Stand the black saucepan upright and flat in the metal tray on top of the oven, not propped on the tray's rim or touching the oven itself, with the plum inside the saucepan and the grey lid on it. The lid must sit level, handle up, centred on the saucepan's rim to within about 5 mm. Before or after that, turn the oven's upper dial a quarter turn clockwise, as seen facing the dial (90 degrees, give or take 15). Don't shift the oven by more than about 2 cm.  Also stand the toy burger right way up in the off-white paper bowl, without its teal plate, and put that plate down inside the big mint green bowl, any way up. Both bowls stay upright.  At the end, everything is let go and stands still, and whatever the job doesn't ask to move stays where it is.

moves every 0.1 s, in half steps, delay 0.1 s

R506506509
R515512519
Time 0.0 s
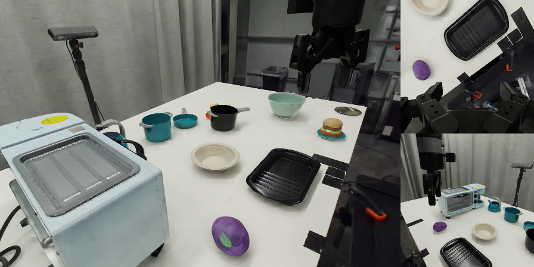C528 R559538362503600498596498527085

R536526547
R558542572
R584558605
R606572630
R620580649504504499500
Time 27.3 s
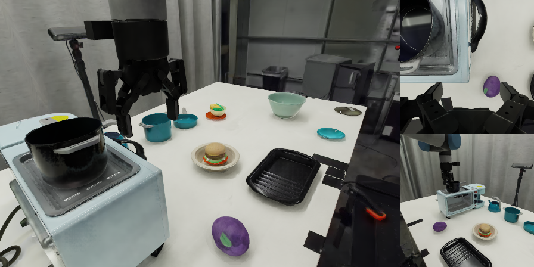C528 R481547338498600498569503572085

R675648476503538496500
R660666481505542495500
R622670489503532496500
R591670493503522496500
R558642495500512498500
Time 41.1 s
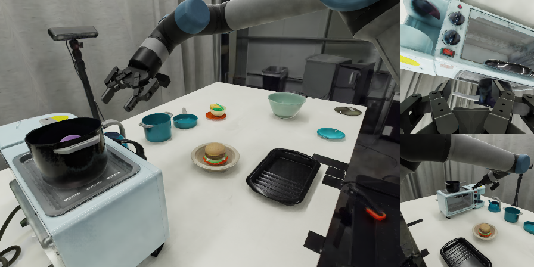C528 R446553385453550427587515454062

R481620578442544507500
R485600558457532504500
R489568537473520503500
R494544521484510501500
R498526512492506500500
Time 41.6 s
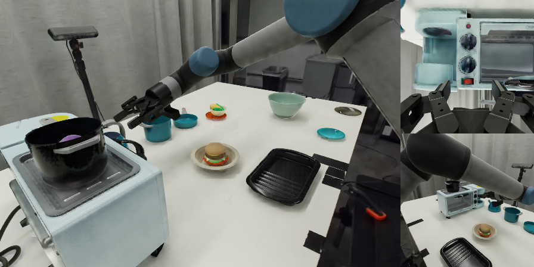C528 R443569397436526428575502434062

R499514506
R499508504
R500506502
R500506502
R500504500
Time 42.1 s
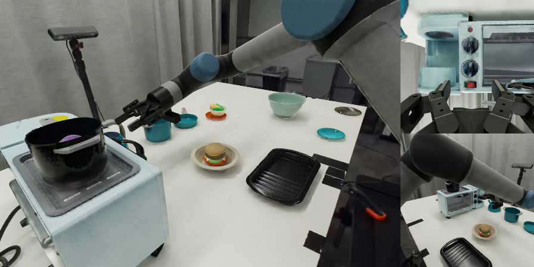C528 R443571398434524429574500432062

hold
hold
hold
hold
R493502493498500500470
R485504483498500498470
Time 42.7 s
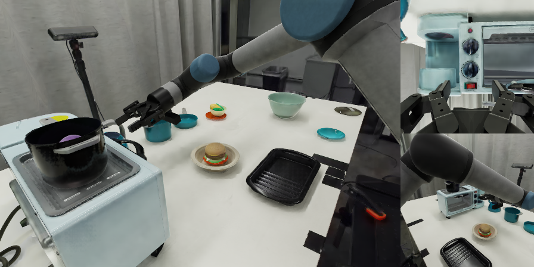C528 R443571398434524429573500432062

R464512463495502495470
R446520443492502490490
R439522434492502490484
R438524431491502492500
R446520439495500495500
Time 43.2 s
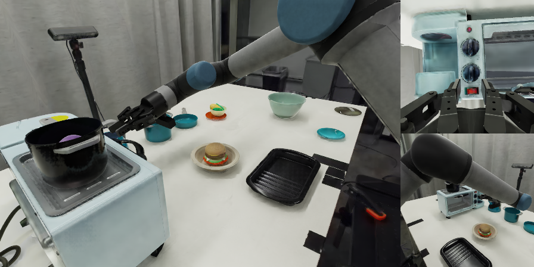C528 R438573392434524429573496431032

R457516449
R470510464
R480506476
R488504486
R494502491
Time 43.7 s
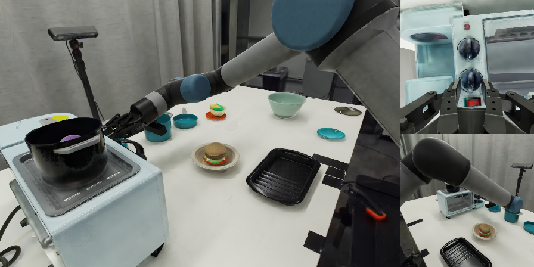C528 R432576386434524429572493431032

R497502493
R497500495
R499500496
hold
hold
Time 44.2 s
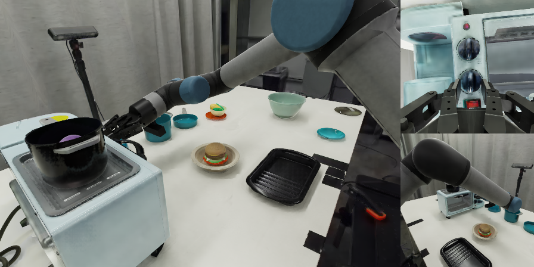C528 R431576385435524428573493431032

R500500500490504490483
R500500500481508480483
R500500502468512465483
R500500502458516453490
R500500502448520443500
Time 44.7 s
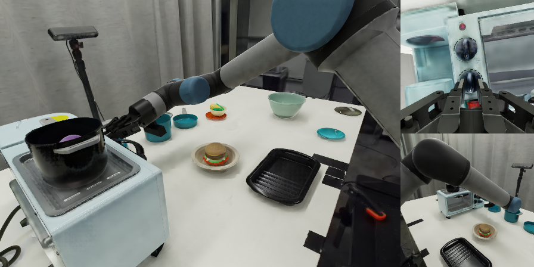C528 R431576385434524428570483430017

R500500502441522436500
R500500502434524428500
R500500500429526423500
R502500500426528419500
R502500500424528416500
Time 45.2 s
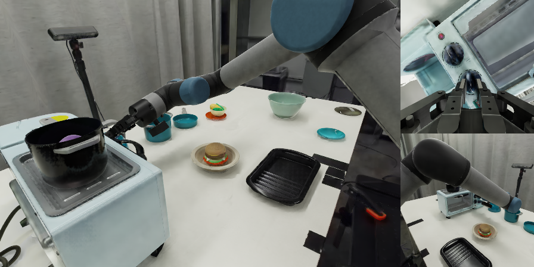C528 R431576385434524428549442435015

R502500500423528414500
R502498500423528414500
R500498500424528416500
R500498500428528419500
R500498502433526426500
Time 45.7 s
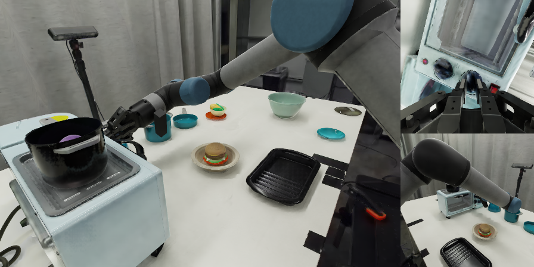C528 R431576385434524429507408462015

R500498502436524431500
R500498500444520439500
R502496500449518446500
R502498500465512461500
R500498502476508475500
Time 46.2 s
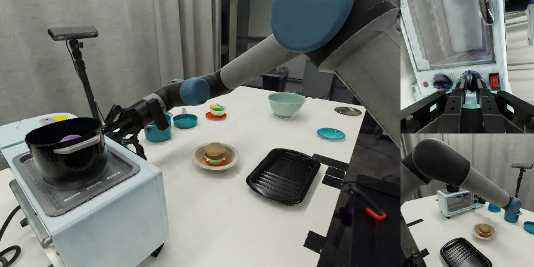C528 R431576385434524429471404495015

R500496502488504486500
R500496502495502493500
hold
hold
hold
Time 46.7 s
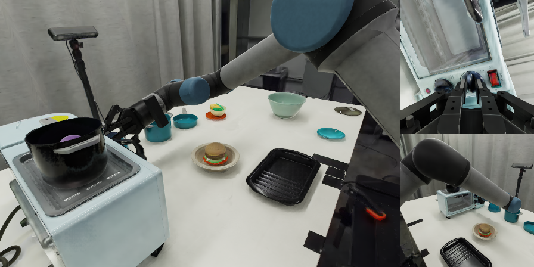C528 R431576385434524428463407503015

hold
hold
hold
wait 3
R500496502500500500530
R500496502500500500530
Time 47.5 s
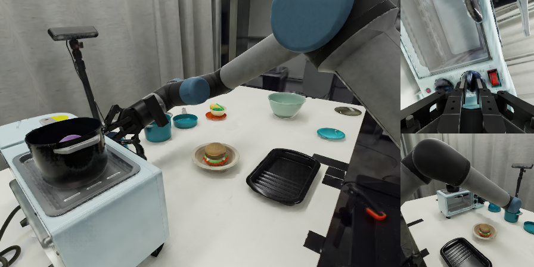C528 R431576385435525428462407503015

R500498500500500500530
R500498500500500500530
R502500500500500500516
hold
hold
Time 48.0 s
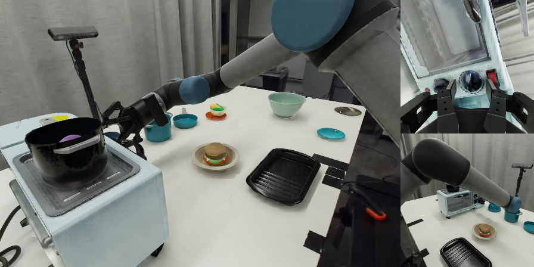C528 R431576385435525428463407502045

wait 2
R510498510500500500489
R519494520500500500489
R544484547500500500489
R567476574
R608472596509498494500
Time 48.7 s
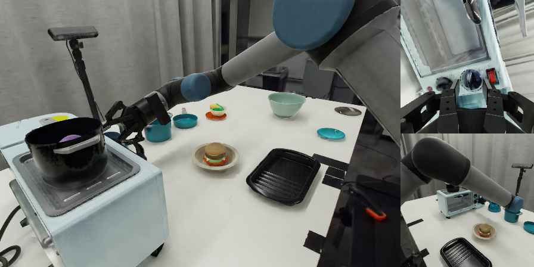C528 R434575387435525428462407503035

R642472610518496489500
R675484606528492483500
R699494599537490478500
R714508585544486474500
R724518573548484470500
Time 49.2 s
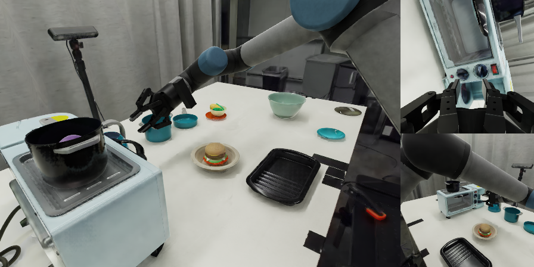C528 R455572403438536430457410492034

R730528564553482467500
R734534556556482464500
R734538553560482463500
R735540551562482461500
R735542549565480459500
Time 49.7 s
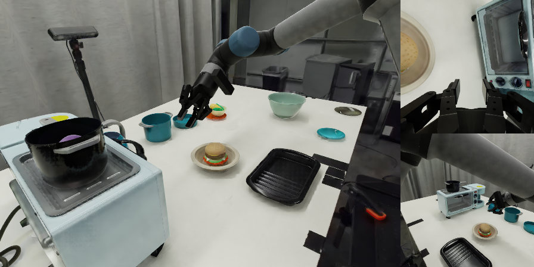C528 R489576412453564439445425464034

R735544549567480458500
R735544549567480458500
R735544549569480458500
R735544549567480458500
R737542549567480458500
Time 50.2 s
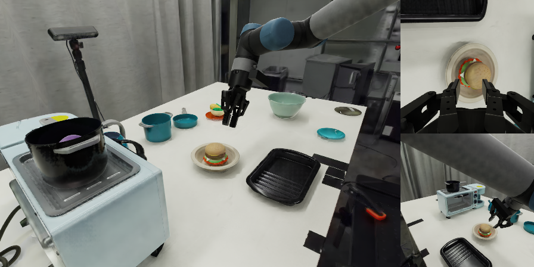C528 R524583419475589462437455437034

R735542549565480459500
R735540551563482459500
R735540551560482463500
R735540551558484464500
R735538551553484467500
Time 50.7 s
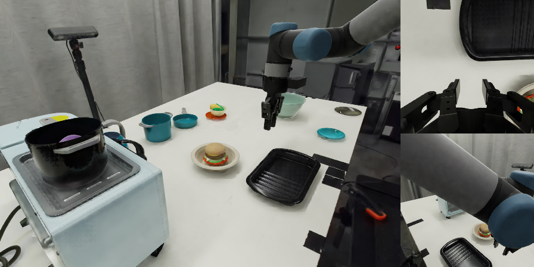C528 R560589427497600493439493421034

R733538550549486469500
R733538550540488473500
R730536552533490478500
R715534549521494486500
R699530546514496490500
